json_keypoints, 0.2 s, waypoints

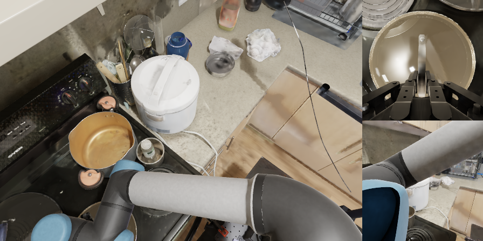R 465 390 74, -1 0 -100, 89 -45 0, 12. Camera 256 231 874, 30 -36 -88, -77 -64 0
{"arm": {"points": [465.8, 390.4, 194.1, 450.7, 397.1, 74.2, 479.4, 382.6, 74.0]}}

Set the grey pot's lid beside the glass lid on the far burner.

{"arm": {"points": [466.0, 389.9, 213.2, 440.8, 402.3, 93.2, 490.5, 377.2, 93.1]}}
